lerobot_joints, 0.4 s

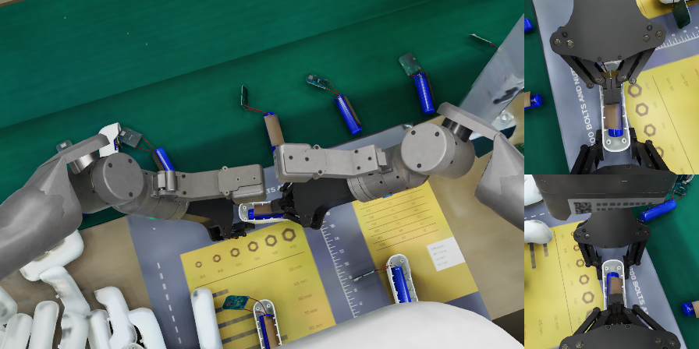R joints 6 46 -38 -100 11 18 44, 330 -77 47, 17 71 -68, 97 -22 0, 0. L joints -71 27 116 -80 -45 5 -34, 340 -33 18, -16 -62 -77, -97 24 0, 28. Camera 124 15 889, 29 -10 -95, -32 -95 0
{"right_j1.pos": 6.4, "right_j2.pos": 46.1, "right_j3.pos": -38.5, "right_j4.pos": -99.6, "right_j5.pos": 10.8, "right_j6.pos": 18.1, "right_j7.pos": 43.5, "right_grip.pos": 0, "left_j1.pos": -71.0, "left_j2.pos": 27.4, "left_j3.pos": 115.8, "left_j4.pos": -80.4, "left_j5.pos": -45.3, "left_j6.pos": 5.3, "left_j7.pos": -33.6, "left_grip.pos": 39}

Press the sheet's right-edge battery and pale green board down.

{"right_j1.pos": 6.2, "right_j2.pos": 45.1, "right_j3.pos": -39.3, "right_j4.pos": -97.6, "right_j5.pos": 9.9, "right_j6.pos": 16.7, "right_j7.pos": 43.0, "right_grip.pos": 0, "left_j1.pos": -71.0, "left_j2.pos": 27.4, "left_j3.pos": 115.7, "left_j4.pos": -80.5, "left_j5.pos": -45.3, "left_j6.pos": 5.3, "left_j7.pos": -33.6, "left_grip.pos": 0}
